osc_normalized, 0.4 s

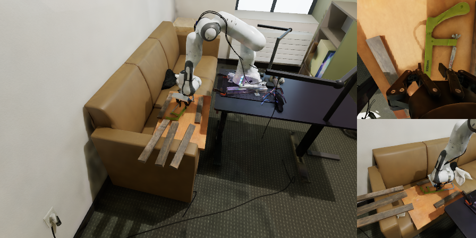R 438 126 110, 2 0 -100, 98 -22 2, 51. Camera 151 1418 1197, 18 -71 -68, -97 -25 0

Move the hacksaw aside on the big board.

[0.001, -0.001, -0.072, -0.002, 0.005, -0.001, -0.14]
